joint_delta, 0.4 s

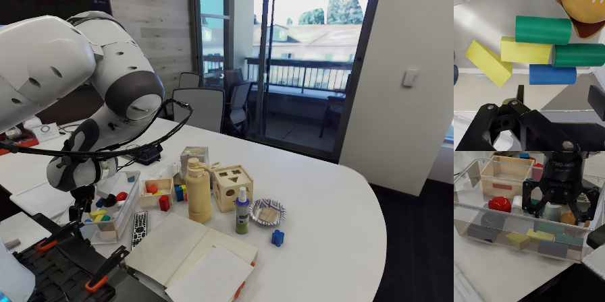R joints -35 65 45 -137 -89 150 -42, 296 252 63, -17 20 -97, -82 -58 2, 74. Camera -10 -539 653, 78 45 -44, 49 -87 -1

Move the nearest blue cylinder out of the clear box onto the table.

R527542467538460508520499
